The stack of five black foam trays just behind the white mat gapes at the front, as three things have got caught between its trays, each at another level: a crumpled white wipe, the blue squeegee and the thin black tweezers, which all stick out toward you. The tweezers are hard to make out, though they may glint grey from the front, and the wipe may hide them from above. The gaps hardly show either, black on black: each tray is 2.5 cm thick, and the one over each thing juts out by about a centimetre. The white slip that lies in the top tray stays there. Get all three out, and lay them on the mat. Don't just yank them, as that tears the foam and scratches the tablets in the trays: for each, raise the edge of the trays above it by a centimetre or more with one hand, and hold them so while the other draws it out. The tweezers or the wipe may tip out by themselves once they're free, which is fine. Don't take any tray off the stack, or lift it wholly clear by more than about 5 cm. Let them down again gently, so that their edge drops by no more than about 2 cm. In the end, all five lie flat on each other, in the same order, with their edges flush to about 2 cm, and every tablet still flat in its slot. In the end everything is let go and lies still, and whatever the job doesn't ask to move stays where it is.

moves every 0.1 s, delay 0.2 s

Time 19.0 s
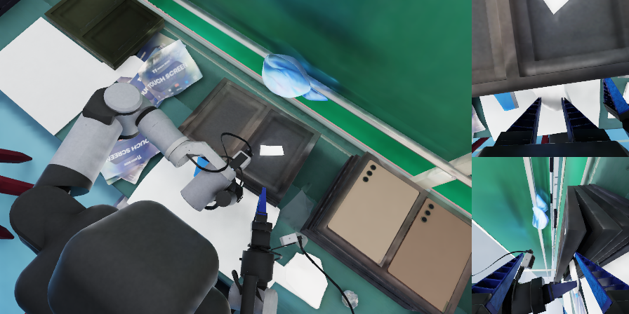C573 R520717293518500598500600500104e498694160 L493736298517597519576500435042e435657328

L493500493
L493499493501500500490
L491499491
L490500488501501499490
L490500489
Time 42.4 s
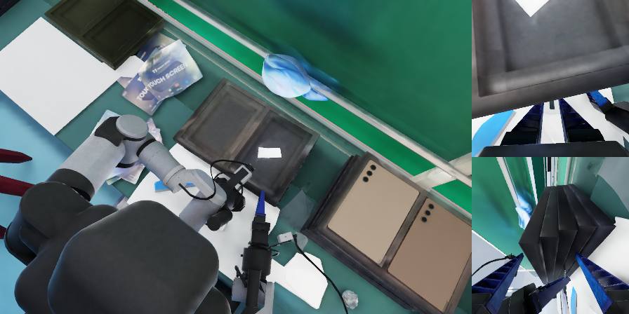C573 R522741295518500598501600500104e502701171 L501752300533588533570500429031e430680318

R502500502 Le503495503
R502500503
R503500503
R503499502e506500501
R500500500
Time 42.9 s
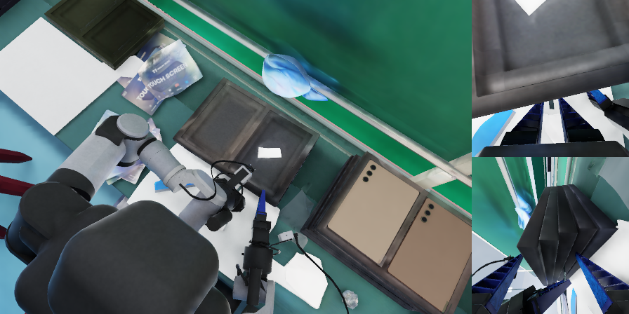C573 R522741296518500598501600500104e503701172 L501753299533588533570500428031e430679319

R500500500
hold
hold
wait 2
R500497499 L500500500500500500469
R499494499 L500499500500500500469
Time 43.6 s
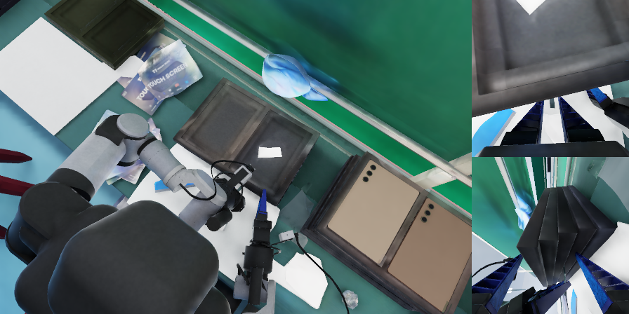C573 R523741296518500598500600500104e504701172 L501753300533588533570500428024e430679319

R499492499 L500500500500500500484
R500493499 L500500500500500500492
R500495499 L500500500500500500492
R500495500 L500500500500500500492
R500495501
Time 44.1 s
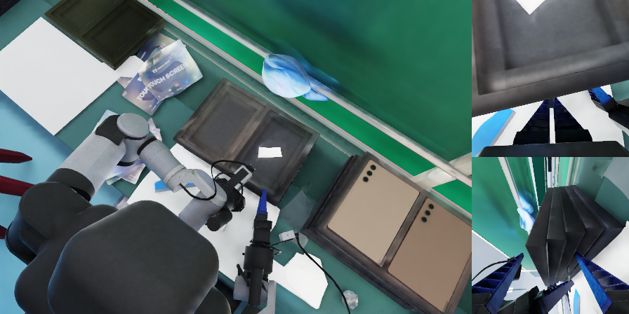C573 R522738296518500598500600500104e504700170 L501753299533589533570500428009e430679319

R500494501
R501493501
R501492501
R501492501
R501492501
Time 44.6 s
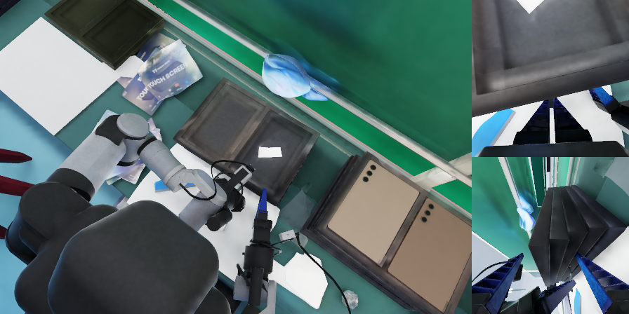C573 R522737296518501598500600499104e504700169 L501753299533589533570500428009e431679319

R501492501 Le503495502
R501491501 Le503495503
R501491502
R501491502
R501490501
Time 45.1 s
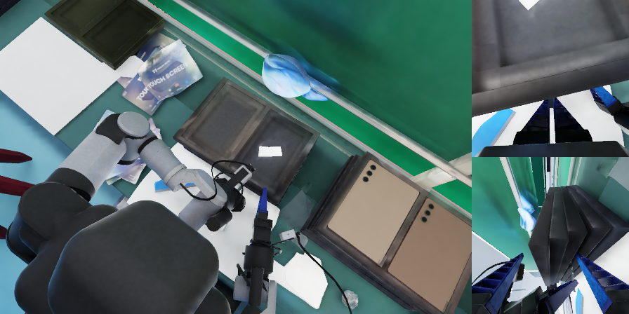C573 R523735296518502598500600498104e504700169 L501752300533588533570500428009e431678319

R501490501
R501491501
R501492501
R501493501
R501495501
